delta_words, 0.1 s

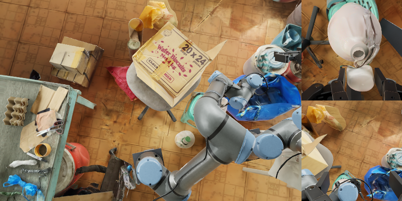R 534 859 334, -9 87 48, 98 0 19, 87. L 458 1397 225, -19 97 -17, 63 -1 -78, 46. Camera 2105, 0 99 16, 100 0 0

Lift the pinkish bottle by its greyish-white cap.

R open 1 L right 2 up 11 away 8 tipaway 4 tipright 1 close 40
